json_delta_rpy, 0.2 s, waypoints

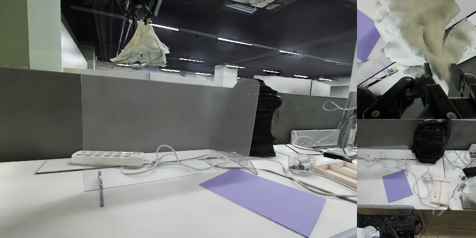R 631 215 515, 10 -10 -99, 55 83 -3, 33. Camera 47 317 297, 92 -39 -10, -38 -92 5

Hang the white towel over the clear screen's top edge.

{"arm": {"position": {"x": 3.9, "y": 2.3, "z": -8.1}, "rotation": {"roll": 1.0, "pitch": -1.0, "yaw": 0.0}, "grip": 0.00}}
